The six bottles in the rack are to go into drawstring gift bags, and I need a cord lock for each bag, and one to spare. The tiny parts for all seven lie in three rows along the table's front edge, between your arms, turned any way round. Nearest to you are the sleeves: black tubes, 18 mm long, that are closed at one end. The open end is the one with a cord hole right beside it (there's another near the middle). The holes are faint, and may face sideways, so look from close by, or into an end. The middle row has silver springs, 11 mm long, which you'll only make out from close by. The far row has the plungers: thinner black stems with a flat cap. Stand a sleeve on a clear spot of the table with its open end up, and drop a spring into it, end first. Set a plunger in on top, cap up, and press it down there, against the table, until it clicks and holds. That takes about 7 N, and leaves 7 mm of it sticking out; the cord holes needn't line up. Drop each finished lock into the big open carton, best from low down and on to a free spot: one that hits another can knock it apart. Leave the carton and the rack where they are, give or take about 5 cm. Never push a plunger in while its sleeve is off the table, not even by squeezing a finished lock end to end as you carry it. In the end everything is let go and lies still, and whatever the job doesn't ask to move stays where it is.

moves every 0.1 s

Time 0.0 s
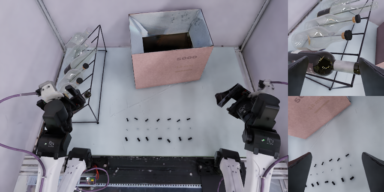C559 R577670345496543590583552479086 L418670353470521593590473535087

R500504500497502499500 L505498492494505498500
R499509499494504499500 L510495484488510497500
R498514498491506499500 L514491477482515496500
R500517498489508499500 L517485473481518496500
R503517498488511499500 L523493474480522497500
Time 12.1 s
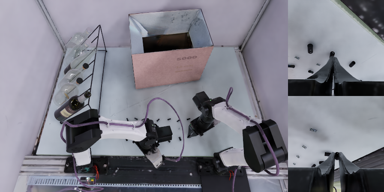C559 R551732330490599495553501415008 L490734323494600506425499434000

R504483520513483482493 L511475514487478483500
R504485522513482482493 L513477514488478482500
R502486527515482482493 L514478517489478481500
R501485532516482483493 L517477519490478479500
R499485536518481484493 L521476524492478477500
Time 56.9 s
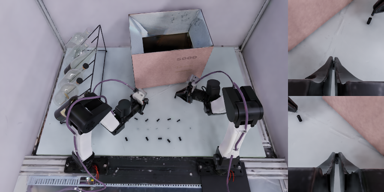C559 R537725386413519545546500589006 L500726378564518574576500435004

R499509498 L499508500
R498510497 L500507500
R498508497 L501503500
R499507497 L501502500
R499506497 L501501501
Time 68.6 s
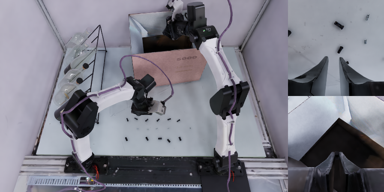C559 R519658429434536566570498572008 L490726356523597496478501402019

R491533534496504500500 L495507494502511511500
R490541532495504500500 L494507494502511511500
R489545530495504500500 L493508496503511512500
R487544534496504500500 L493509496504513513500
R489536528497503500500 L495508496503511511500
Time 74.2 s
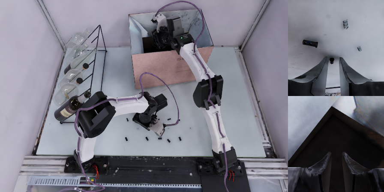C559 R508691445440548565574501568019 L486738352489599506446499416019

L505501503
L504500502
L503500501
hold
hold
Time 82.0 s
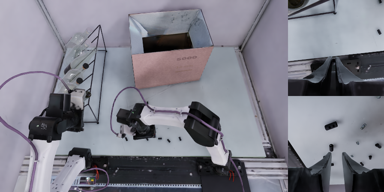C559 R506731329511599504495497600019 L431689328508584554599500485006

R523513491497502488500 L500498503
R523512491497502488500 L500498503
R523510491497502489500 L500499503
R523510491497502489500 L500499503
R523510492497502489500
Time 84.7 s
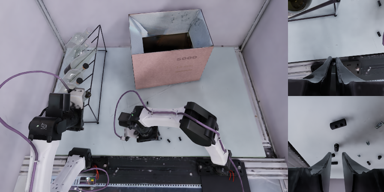C559 R512735327520598501497500600019 L431689329508583555599500486007

R501512500
R502514500
R502514500
R502512500
R502509500
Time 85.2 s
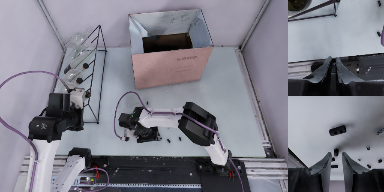C559 R511737327520598501497500600019 L431689329508583555599500486007

R502507500
R502506500
R503506500
R503506500
R502504500
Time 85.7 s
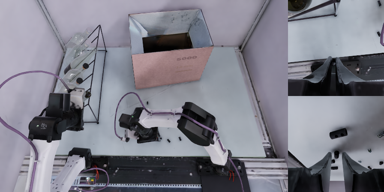C559 R512738327521598501497500600019 L431689329508583555599500486007

R501502500
hold
hold
hold
R499500501501500500480 L503502504503500500500
R500500501501500500480 L506504508507500499500
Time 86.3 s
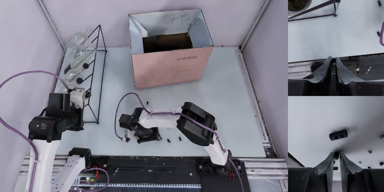C559 R512738327521598501497500600009 L431689330508583556599500486007

R500500500501500500489 L513506510509499498500
R500500500500500500493 L518509511510498498500
R495491503501502505493 L525511512511496497500
R491483505502504509493 L528513513512493496500
R492477510502509516493 L530513516514490494500
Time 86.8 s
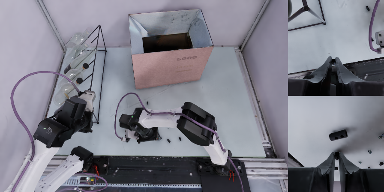C559 R512738327520598501497499600008 L441693331514577562598500478006

R493471515502513523493 L531511519516487493500
R497467520503517527493 L531509523518485492500
R496467524503518529493 L533508526519485491500
R496472526504518529493 L532508530518486491500
R496476527504517529493 L531508532518487491500
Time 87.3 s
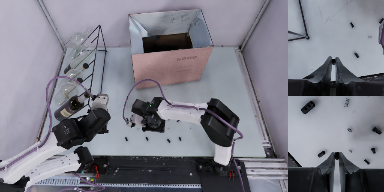C559 R515730335495600504516497599008 L454699336514567573599498483007

R497478530505517529493 L529506534518488491500
R496477534507517530493 L530506533518491492500
R495475539509517531493 L531505532517493492500
R495475541511516531493 L530505532517494493500
R496474544512515531493 L529504532517494493500
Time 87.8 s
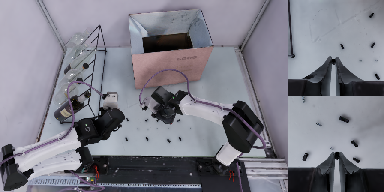C559 R521727346471595515539497592008 L465705347510555583599494491007

R496474545514515530493 L529504531517495493500
R496473547515514530493 L529503531517496494500
R496472549517514530493 L528503530517497495500
R496471550519514530493 L527501529518497495500
R496469551521514529493 L527500528518496495500
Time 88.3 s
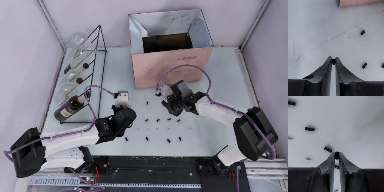C559 R527725360455582535558497581008 L476711358508543590600493494007

R496466551522513529493 L525501527518496495500
R497464551524513528493 L525501526517496496500
R498462550526513528493 L522503524516497498500
R499460549527513527493 L520505522514497499500
R498458547529513527493 L517504519513497500500
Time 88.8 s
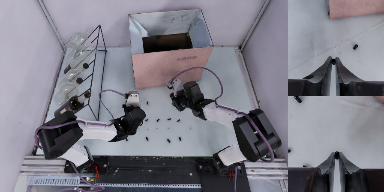C559 R532725371448565556572497569008 L484718366506532594600495495007

R498455546530513526493 L515502517512497500500
R500460542530514525493 L514496515511497499500
R504465539530515524493 L514491514511498497500
R506475531526516520493 L513487511510498496500
R506478526523515517493 L511487508509498497500
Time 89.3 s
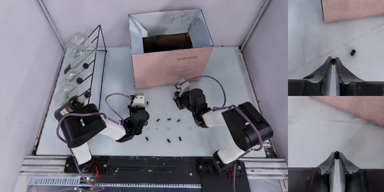C559 R534727381450539577583499555008 L488724371504525597600499496007

R504475523520513515493 L508489505507498498500
R503473520518511513493 L506490504506498498500
R501473517516508511493 L505491503505499499500
R499476513514506509493 L504492502505499499500
R498479511511504508493 L504493501504499499500
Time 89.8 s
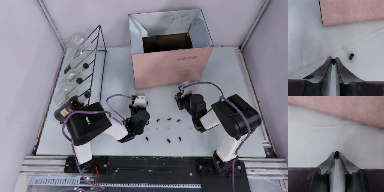C559 R537729384457529585589499545008 L489724373503521598600499497007

R497482508509503507493 L504494500504499499500
R497483507508503506493 L503494500503499500500
R498485506507503505493 L502495500503499501500
R498487506507502505493 L502495500503499501500
R498486506507502505493 L503495499503499500500
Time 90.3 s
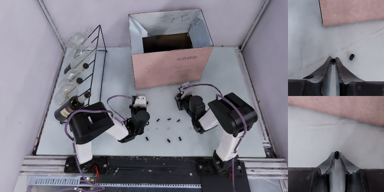C559 R538730384459528587590499543008 L489725373503520598600500497007

R497484507507501505493 L503494499
R496481507507501505493 L502493499
R496479507507501506493 L502493499
R496479507507501506493 L502493499
R496479507507501505493 L503494499
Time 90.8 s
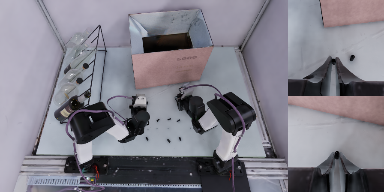C559 R538730384459527587591500543008 L489724373502519598600500498007

R496481507507500505493 L503495499
R496484505506500504493 L502496500
R497487504504500503493 L501498500
R498492503
R499496502
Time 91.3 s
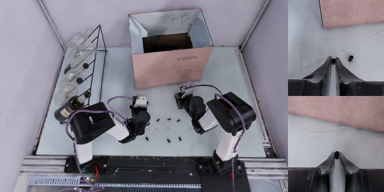C559 R537727385459522588591501542008 L490723373502518598600499498007

R499496502
R499496502
R499497502
R500498502
hold
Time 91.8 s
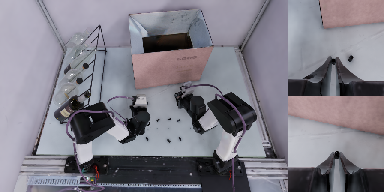C559 R537726386459520589591501542008 L490723373502518598600499498007

hold
R500502500
R500503499
R500502499
R500502499
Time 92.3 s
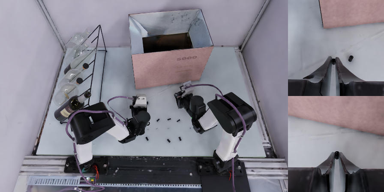C559 R537726386459521589591501542008 L490723373502518598600499498007

hold
hold
hold
R500510500499500499493 L508498504500500500490
R500517500 L515497508
R500521500498500499493 L516497509
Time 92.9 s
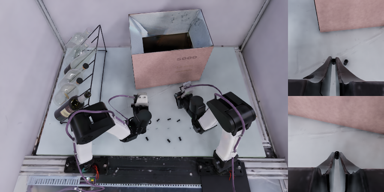C559 R537728386459522588591501542008 L493720375503515599600496498006

R499521500 L513505507498501502494
R499513501 L508514504496501505494
R499506502 L507517504496501506494
R499506502 L508515504496501505494
R499507501 L508514504497501505494
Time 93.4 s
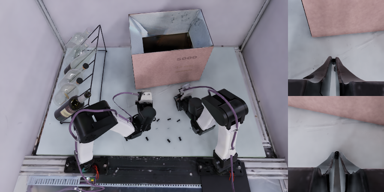C559 R537733385459524588591501542008 L498719377503515599600495498006

R499505501 L505514502497501505494
R499503501 L503517501497501504494
R499502501 L501520500497501505494
R499503500 L501520500497501504494
R499503500 L501517500497501503494
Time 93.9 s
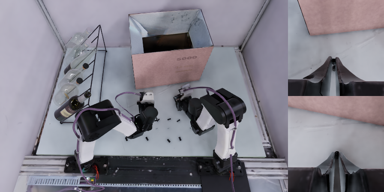C559 R537733386459523588591501542008 L499722378502517599600498498006

R500504500 L501511500498501502494
L502508500
R500502500 L501508500
R501502499 L501508500
R501502499 L501508500
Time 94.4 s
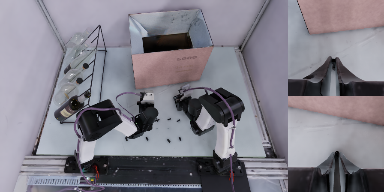C559 R536734386459522588591501542008 L499723378502517599600498498006

R501502499 L501507500
L501504500
hold
R501502499
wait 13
R500501499499500499514 L498503500
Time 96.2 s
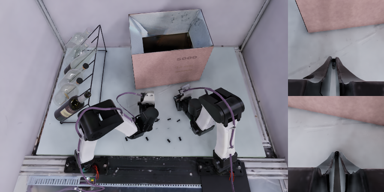C559 R537734386459522588591501542008 L499724378503518598600499497006

R500501499499500499513 L497505499
R500502499499500499512 L498508499
L498510499
L498509499
L498508499
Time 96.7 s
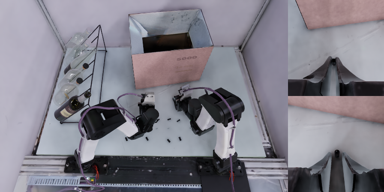C559 R537734386459523588591501542020 L499728377503519598600501497006

R500498501 L499506499
L499504499
L498502499
L497502499
L497502499
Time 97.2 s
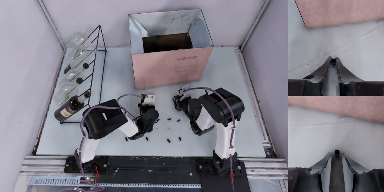C559 R537734386459523588591501542020 L499728378503518598600500497006

L497502499
L497502498
L497502498
L497503498
L497502499
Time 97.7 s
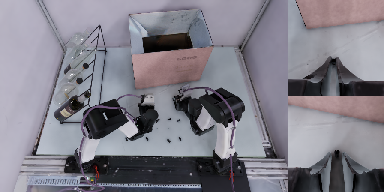C559 R537734385459524588591501542020 L499728378503518598600498497006

L498502499
L498502499
L499502499
L499502499
L499502499
L499502500
L499502500
L499502500
L499502499
L499502499
L499502500
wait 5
L496514496496501506494
L492526493493502511494
L488536490490503515494
L484545486488504519494
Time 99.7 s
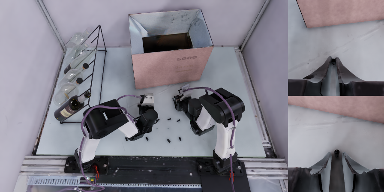C559 R537734386459524588591501542020 L499729377503518598600499497006

L480552483485504522494
L476557480484504525494
L476554482484504524494
L475554482484504524494
L483539487489503517494
L490524493493502511494
L496510497497500505494
L501497502501499499494
L501498501501499499514
L501499501501500499514
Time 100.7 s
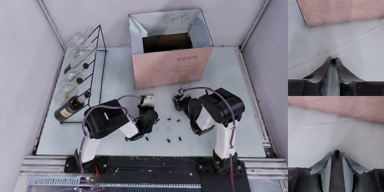C559 R537734386459524588591501542020 L499730377503519598600500497012

L501500501501500500513
L501499501
L503495502
L503492502502500497500
L503492502502500497500
L503492502502500497500
L503492502502500497500
